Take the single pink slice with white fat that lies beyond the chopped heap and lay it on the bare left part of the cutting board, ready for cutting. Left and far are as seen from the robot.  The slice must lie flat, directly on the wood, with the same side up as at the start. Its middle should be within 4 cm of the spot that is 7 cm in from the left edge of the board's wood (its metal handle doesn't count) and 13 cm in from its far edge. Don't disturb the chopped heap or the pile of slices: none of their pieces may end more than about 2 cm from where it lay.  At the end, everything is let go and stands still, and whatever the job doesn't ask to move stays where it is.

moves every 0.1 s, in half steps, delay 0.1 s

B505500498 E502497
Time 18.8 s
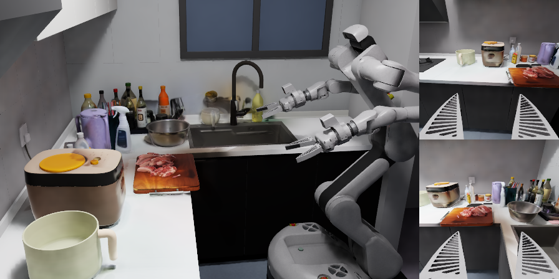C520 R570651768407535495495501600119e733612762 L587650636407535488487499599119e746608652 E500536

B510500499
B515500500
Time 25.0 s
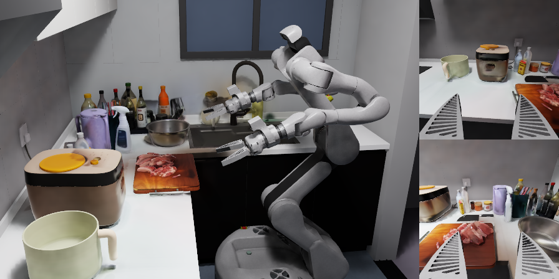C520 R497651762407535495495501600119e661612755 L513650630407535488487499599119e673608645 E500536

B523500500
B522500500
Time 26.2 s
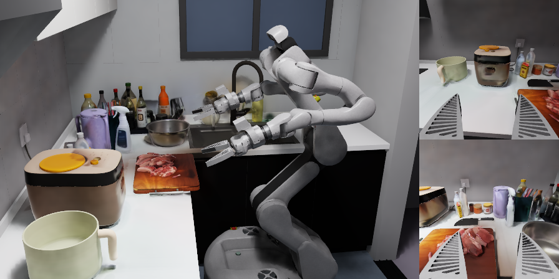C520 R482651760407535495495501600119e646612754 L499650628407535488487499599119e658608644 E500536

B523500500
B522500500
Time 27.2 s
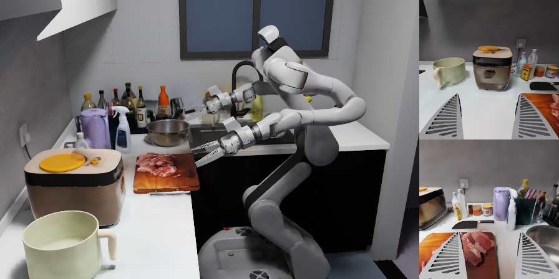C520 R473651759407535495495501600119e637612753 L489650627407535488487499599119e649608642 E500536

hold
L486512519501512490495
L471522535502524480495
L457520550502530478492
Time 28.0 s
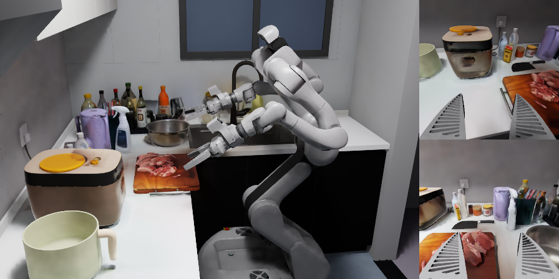C520 R473651759407535495495501600119e636612753 L481658639418556512513497599104e624634621 E500536

L448518545490524477494e333448304
L463518533492520479500e363426331
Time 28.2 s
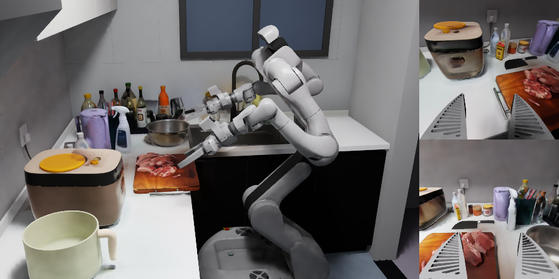C520 R473651759407535495495501600119e636612753 L477659644421559518520497598098e612637610 E500536

L460526539488522473493e326418337
L452528544487524469493e296392342
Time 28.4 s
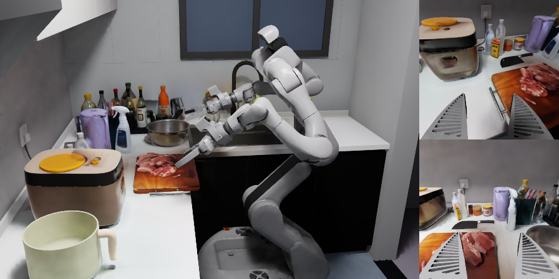C520 R473651759407535495495501600119e636612753 L475661648425562522525497597094e604634600 E500536

L451522534484522472500e308380366
L445524525480518472492e304356387
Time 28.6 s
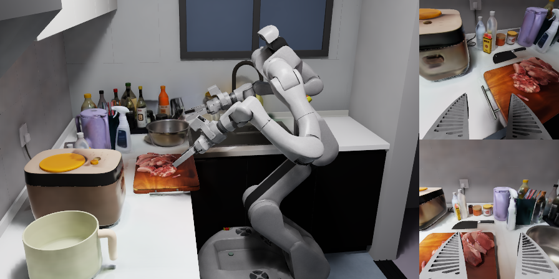C520 R473651759407535495495501600119e636612753 L473664656432568528533495594088e590627590 E500536

L438520516480514478492e312358426
L427502509483508486500
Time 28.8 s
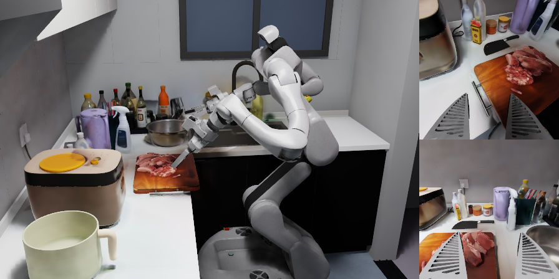C520 R473651759407535495495501600119e636612753 L471669661443577529540495591082e571616581 E500536

L429492528489508491493
L426486539491508493492e361464523
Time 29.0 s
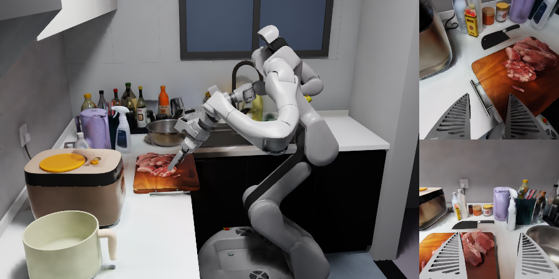C520 R473651759407535495495501600119e636612753 L467672664450583527544497590078e556608579 E500536

L435492554491510491500e363452531
L443478531494504497500
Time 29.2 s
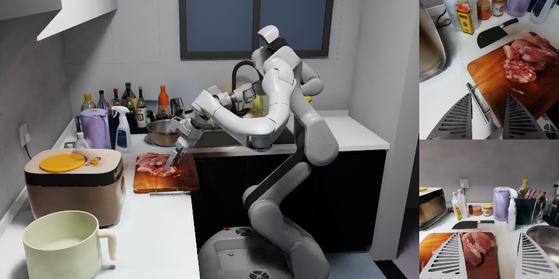C520 R473651759407535495495501600119e637612753 L463675669456586526547498588072e543605581 E500536

L441476533496500498492
L459506552495502489492
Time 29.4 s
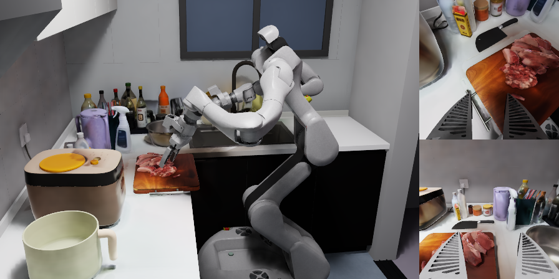C520 R473651760407535495495501600119e637612753 L458674672459588524549499587070e533600584 E500536

L442498561493504489500
L448482539
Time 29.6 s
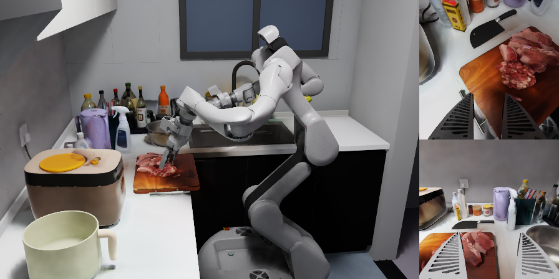C520 R473651760407535495495501600119e637612753 L456677677464591522550499587063e524596588 E500536

L454486544496500498500
L467510557495500489500e426452568
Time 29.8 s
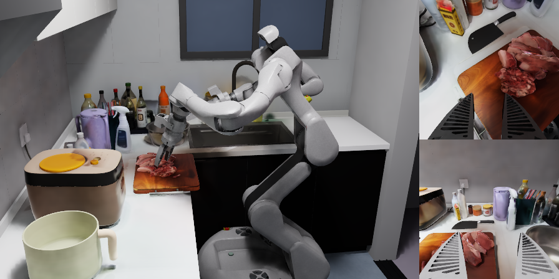C520 R473651760407535495495501600119e637612753 L451676681466592521551499586063e516592594 E500536

L451504570493500489500
L459490549
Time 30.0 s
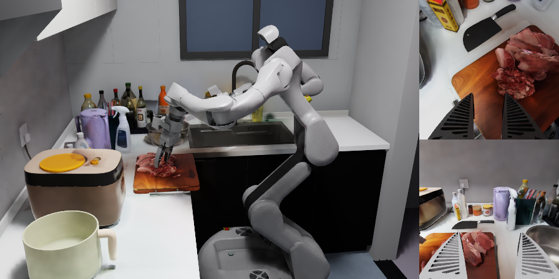C520 R473651760407535495495501600119e637612753 L449679686471594518551499586063e509588600 E500536

L471500550497500494500
L473514556495498490500e448456588
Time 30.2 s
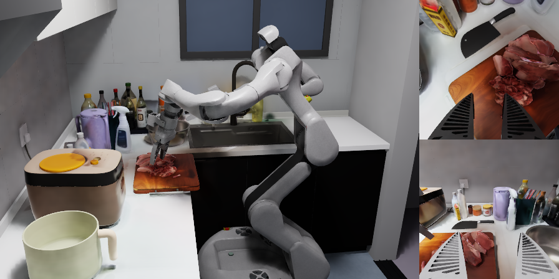C520 R473651760407535495495501600119e637612753 L444679692473595516550500586063e502585610 E500536

L470514566493498489500e446446606
L463492551496498496500
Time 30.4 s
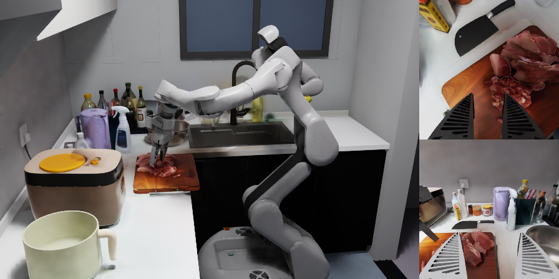C520 R473651760407535495495501600119e637612753 L443682696477596514550500586063e499582616 E500536

L474496546498498496500
L484506539499498494500
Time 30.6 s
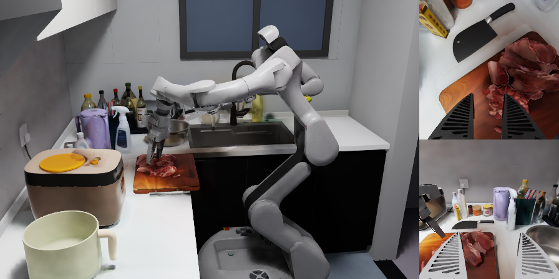C520 R473651760407535495495501600119e637612753 L439681700478597512549500587063e496579624 E500536

L489508537499498494500e486464569
L491506531499498494500e488458565
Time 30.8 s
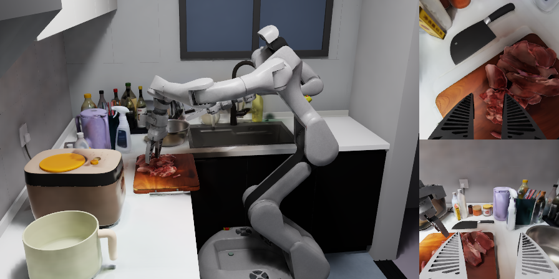C520 R473651760407535495495501600119e637612753 L438683703481597511549500587063e494577630 E500536

L477490528
L486494525500496500500
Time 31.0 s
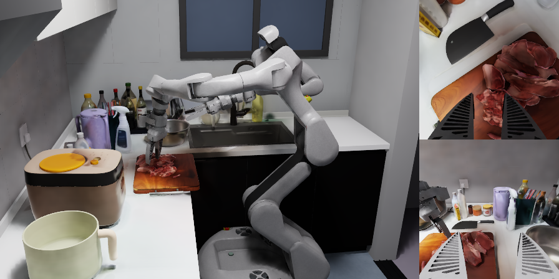C520 R473651760407535495495501600119e637612753 L437683706482598510548499588063e493574636 E500536

L492502517e498476544
L495504516498498498500e500472544
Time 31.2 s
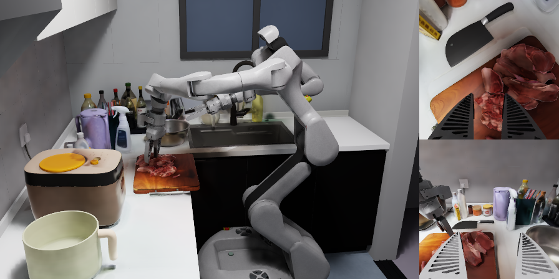C520 R473651760407535495495501600119e637612753 L436683707483598510547500588063e493572639 E500536

L484490519
L490496517500500498500
